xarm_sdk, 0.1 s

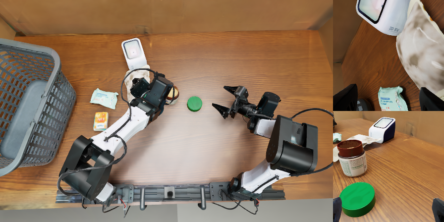R 371 -215 94, 58 79 -18, 80 -60 -2, 91. L 409 119 138, 74 39 -55, -29 -55 -78, 55. Camera 52 18 902, 31 -1 -95, -2 -100 0
right.set_servo_cartesian([371.1, -215.3, 93.7, -172.6, -79.3, 46.1])
right.set_gripper_position(783)
left.set_servo_cartesian([408.8, 118.9, 138.5, -125.1, -16.7, -50.5])
left.set_gripper_position(473)

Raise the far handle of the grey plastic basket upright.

right.set_servo_cartesian([371.0, -215.3, 93.4, -172.4, -79.3, 45.8])
right.set_gripper_position(787)
left.set_servo_cartesian([441.4, 185.2, 206.6, -111.9, -11.5, -46.3])
left.set_gripper_position(466)
